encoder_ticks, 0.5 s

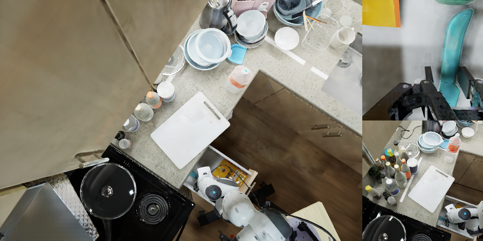R joints 15 57 -3 -121 -41 189 26, 477 169 -113, 12 7 -99, -50 87 0, 36. Camera 702 173 1436, 7 -3 -100, -44 -90 0
2221,2695,2008,673,1577,4195,2346,36

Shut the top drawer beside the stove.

2222,2689,2007,665,1578,4196,2346,36
